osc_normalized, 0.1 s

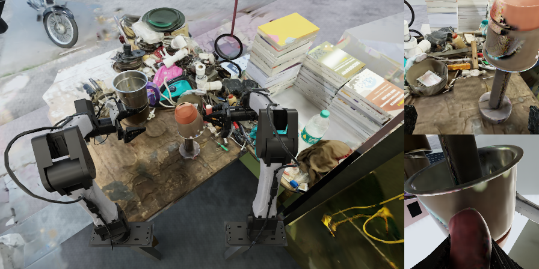R 380 -59 260, -1 99 -12, -96 2 26, 25. L 371 192 244, 40 -88 -24, -91 -42 2, 92. Camera -141 -30 940, 54 -2 -84, -1 -100 2

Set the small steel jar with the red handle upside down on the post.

[-0.001, 0.001, 0.011, 0.014, -0.003, -0.002, -0.39, 0.000, 0.000, 0.000, 0.000, 0.000, 0.000, -0.97]
